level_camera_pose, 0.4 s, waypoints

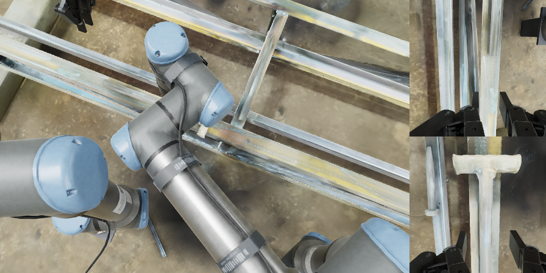R -73 736 275, -1 100 0, -37 0 -93, 50. L -311 629 454, -12 96 -26, -33 -29 -90, 25. Camera 1215, 0 97 24, 100 0 0
R482684319499600500463500407050 L422657363488596474467471410025

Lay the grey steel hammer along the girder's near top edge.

R489671316498600501463500407050 L422657363488596474467472410025
